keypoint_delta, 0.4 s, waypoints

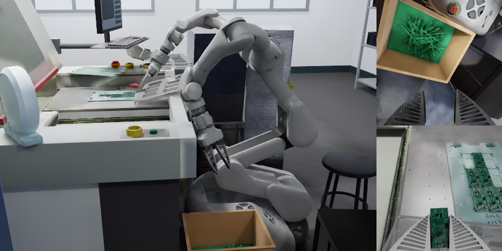R -264 517 2014, -56 83 0, -5 -3 100, 28. L 139 695 1396, 39 89 -24, 83 -23 50, 49. Camera 599, 0 34 94, 100 0 0

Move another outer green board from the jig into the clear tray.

R525488481500502517502500496 L500500500504499502496501498
